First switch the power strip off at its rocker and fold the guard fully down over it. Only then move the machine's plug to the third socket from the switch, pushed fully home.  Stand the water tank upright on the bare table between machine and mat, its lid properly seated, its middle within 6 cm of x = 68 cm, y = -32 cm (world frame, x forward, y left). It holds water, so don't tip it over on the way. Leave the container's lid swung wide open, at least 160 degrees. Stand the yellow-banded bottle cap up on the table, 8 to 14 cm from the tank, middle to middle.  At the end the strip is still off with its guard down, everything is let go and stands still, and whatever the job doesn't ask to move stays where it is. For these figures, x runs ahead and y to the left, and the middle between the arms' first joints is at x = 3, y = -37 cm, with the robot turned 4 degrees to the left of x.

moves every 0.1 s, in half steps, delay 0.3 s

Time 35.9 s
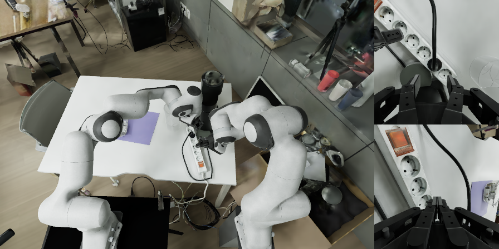C558 R516808402432573508428431508002e574662347 L509796428500600500413500550045e416693364

R502500495
R502500495
R502500495
R500500496
hold
hold
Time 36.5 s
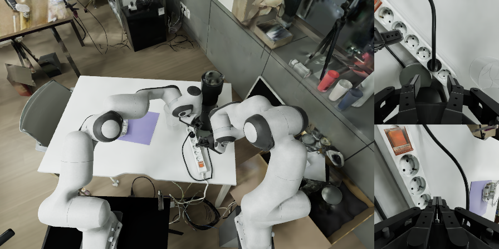C558 R516807402432573508428431508002e574661347 L509796428500600500413500550045e416693364

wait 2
R500506500 L499514498
R499514498 L499528498
R497520499 L501550497
R498526501 L503566497
R498526501 L508558499
R496530501 L512556504
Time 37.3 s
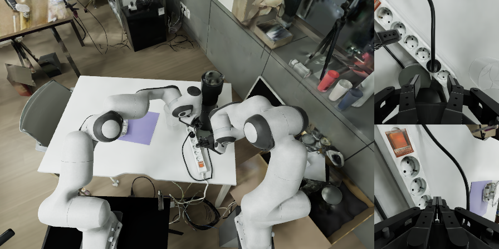C558 R516807402432573508428432508002e574661346 L508798427499600499413500550045e416694365

R496534501 L512548508505500496500
R497538503 L511542513507500495500
R497536503 L511528513507498495500
R496536506 L511526513505498496500
R495536509 L511522513506498498500
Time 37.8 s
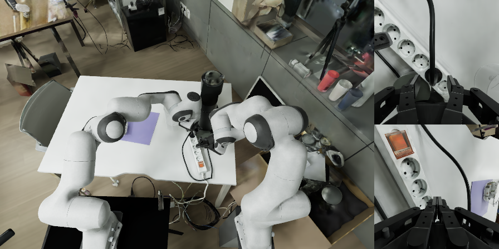C558 R517808401432573508428432510002e574661347 L508808425498600497413500550045e417698366

R495538510502494499499 L512524515506498498500
R494536511 L515520516507498497500
R494538513 L515522516507498495500
R493538516 L515522516507498495500
R493540516 L512524515505498496500
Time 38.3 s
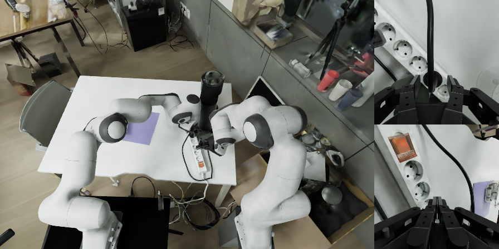C558 R517810400432573508428432510002e574662348 L507812425498600497414500550045e418700366

R493538516 L512520515506498498500
R496534517 L514514514506498498500
R496532517 L515508516507498497500
R496530517 L515506516507498495500
R496528517 L513504516507498495500
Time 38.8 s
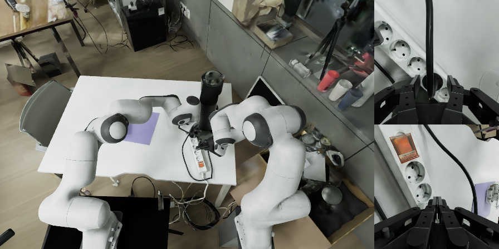C558 R516812400432573507428432510002e574663349 L507815425499600497414500550045e418702367

R496528517 L512504515506498498500
R497528514 L509506512
R497522510 L509504507
R500516504 L506504504
R501504502
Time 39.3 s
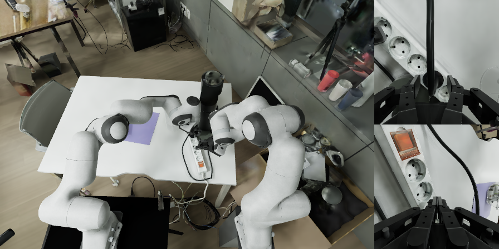C558 R516813401432573507427432508002e574665351 L508815426499600499414500550045e419702367

R500496500
R500490500
R499490498
R501490497
R501490497
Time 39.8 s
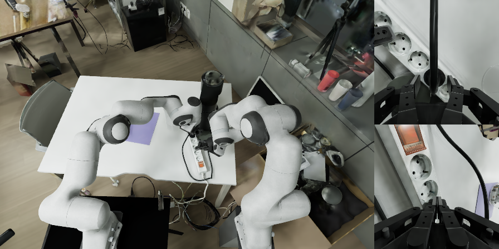C558 R516817402432573507427432508002e573668354 L509816427500600500413500550045e420703367

R503490497
R503490497
R503490497
R502494495
R503496492
R503498490
R502500493
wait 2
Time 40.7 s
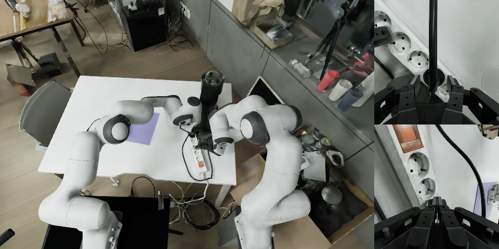C558 R516815403432573507427432507002e573667353 L509816427500600500413500550045e420703367

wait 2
R498502501
R498506501 L499500498
R498508501 L499500498500500500492
R498512501 L499500498500500500492
R498514501 L499500498500500500489
R498518501
R498520501 L499500498500500500493
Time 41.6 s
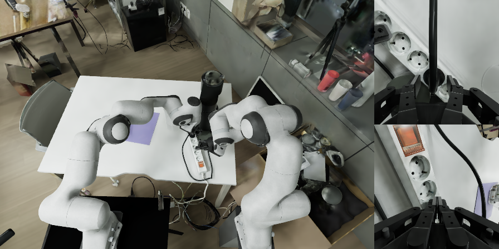C558 R516815401432573507427432508002e573667353 L509816427500600500413500550044e420703367

R498524501
R499528498 L499500498500500500492
R501534497499498498499
R506542493 L499500498500500500471
R508548493499498496499 L499500498499500498475
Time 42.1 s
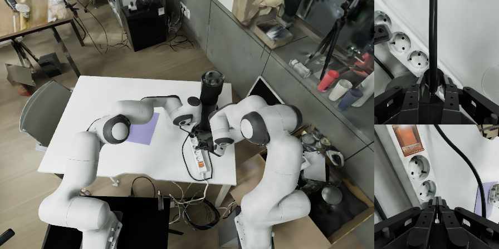C558 R516816402432573507427432508002e573667353 L509816427500600500413500550029e420703367

R511554489498496494499 L500498500499500498478
R500500500500500500499 L500500500500500500500
hold
hold
L500500500500500500514
